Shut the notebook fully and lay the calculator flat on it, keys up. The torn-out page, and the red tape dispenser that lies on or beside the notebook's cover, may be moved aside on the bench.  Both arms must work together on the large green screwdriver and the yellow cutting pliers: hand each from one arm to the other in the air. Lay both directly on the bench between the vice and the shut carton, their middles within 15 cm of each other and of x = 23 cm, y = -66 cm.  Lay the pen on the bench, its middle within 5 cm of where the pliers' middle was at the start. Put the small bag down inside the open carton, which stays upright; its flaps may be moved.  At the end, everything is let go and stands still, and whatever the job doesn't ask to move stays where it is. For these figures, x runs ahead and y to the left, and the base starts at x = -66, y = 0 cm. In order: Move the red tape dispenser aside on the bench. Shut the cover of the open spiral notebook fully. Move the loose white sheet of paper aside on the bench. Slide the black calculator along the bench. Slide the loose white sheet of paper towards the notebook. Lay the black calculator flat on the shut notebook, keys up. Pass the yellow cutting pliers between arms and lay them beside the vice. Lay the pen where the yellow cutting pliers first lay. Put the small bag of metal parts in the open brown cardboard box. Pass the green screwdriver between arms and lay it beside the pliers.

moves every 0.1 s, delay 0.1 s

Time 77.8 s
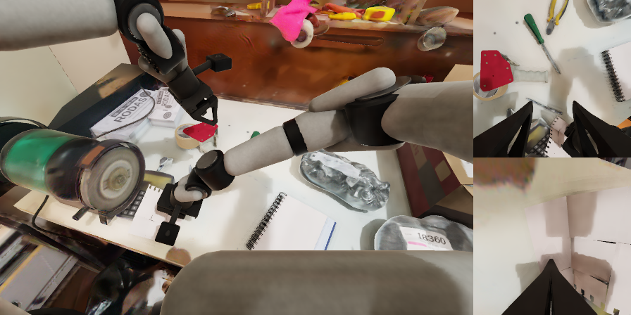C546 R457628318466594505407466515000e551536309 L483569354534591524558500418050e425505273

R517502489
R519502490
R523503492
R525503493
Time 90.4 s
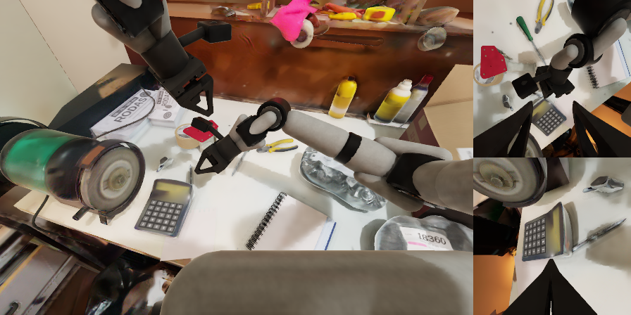C546 R471596334423562486523548585000e578560299 L483547335534591524557500418050e422491256

R501498498
R506497498
R503502505
R503502504
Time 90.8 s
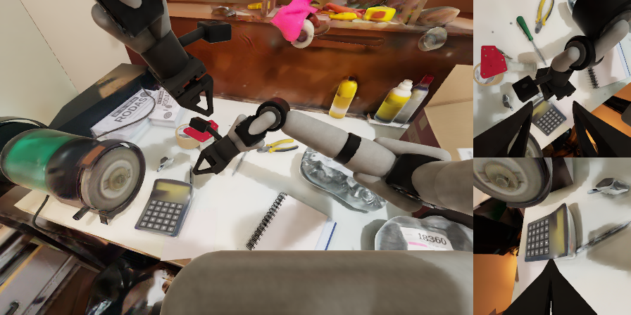C546 R471600335423562484521548585000e578565302 L483551337534591525558500418050e423496257

R502501504
R502501504
R502501503
R501501502
R501501501
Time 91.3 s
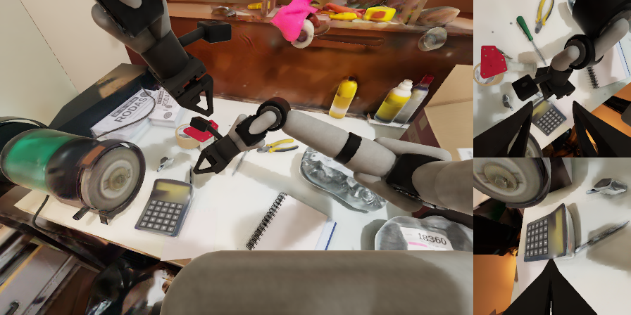C546 R471600335423562484521548585000e578565302 L483551337534591525558500418050e423496257

hold
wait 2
R502502498506495499500
R503505494512490498500
R502504489515486498500
